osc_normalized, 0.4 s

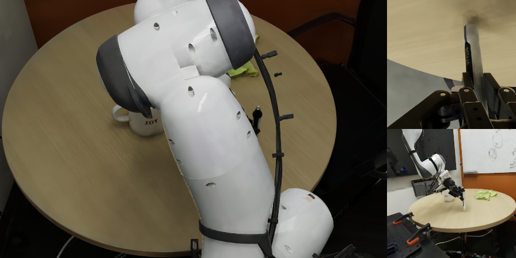R 504 -64 92, 14 -69 -71, 98 21 -1, 19. Camera -371 120 1168, 63 -3 -77, -5 -100 0

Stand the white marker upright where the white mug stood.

[0.000, 0.000, -0.044, 0.000, 0.000, 0.000, 1.00]
